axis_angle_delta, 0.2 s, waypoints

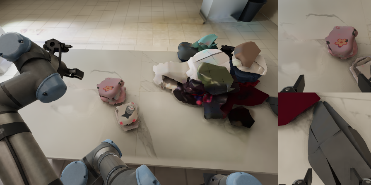R 479 -909 164, 0 1 -100, 10 -100 -1, 65. L 375 412 428, 49 1 -87, -1 -100 -2, 88. Camera -74 68 905, 62 4 -79, 6 -100 -1

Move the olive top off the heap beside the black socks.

right position: 1.3 4.7 6.8; rotation: 0.00 -0.07 1.00 6.9; gripper: 6.6
